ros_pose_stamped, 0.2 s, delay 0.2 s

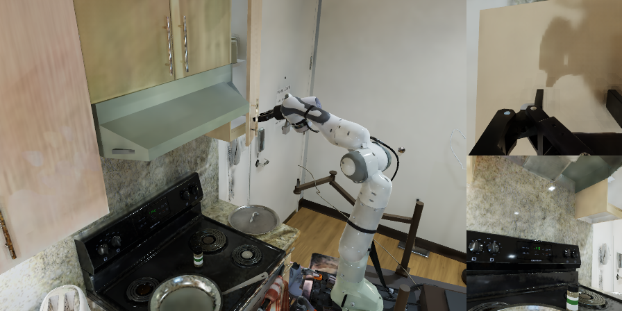R 554 -427 701, 91 -21 -37, 22 98 -1, 69. Camera 81 1318 1340, 30 -85 -43, -94 -33 0
pose: {position: {x: 0.5539, y: -0.4267, z: 0.7011}, orientation: {x: 0.090, y: 0.822, z: -0.067, w: 0.559}}
gripper: {position: 0.0690}

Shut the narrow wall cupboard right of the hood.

pose: {position: {x: 0.6058, y: -0.4389, z: 0.7004}, orientation: {x: 0.117, y: 0.818, z: -0.079, w: 0.557}}
gripper: {position: 0.0696}
